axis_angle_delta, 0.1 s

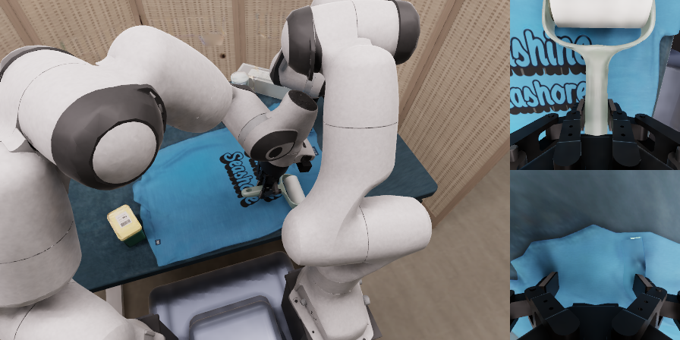R 561 -392 11, 0 18 -98, -100 0 0, 85. L 287 -173 85, 3 25 -97, -100 2 -2, 24. Camera -198 -10 861, 57 -17 -80, -29 -96 0

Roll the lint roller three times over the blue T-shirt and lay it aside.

right position: 0.1 0.0 -1.7; rotation: -0.49 -0.35 0.80 0.3
left position: -0.9 -2.1 -1.3; rotation: 0.14 0.69 0.71 2.8; gripper: 0.0
